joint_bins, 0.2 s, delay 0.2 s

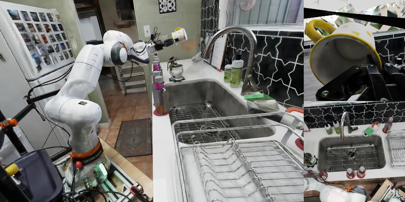R joints 20 45 5 -61 -106 98 -65, 847 95 572, 58 -79 18, -79 -61 -13, 9. Camera -119 -617 675, 60 67 -44, 70 -71 -13

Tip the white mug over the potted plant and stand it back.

128 128 128 128 128 128 128 0
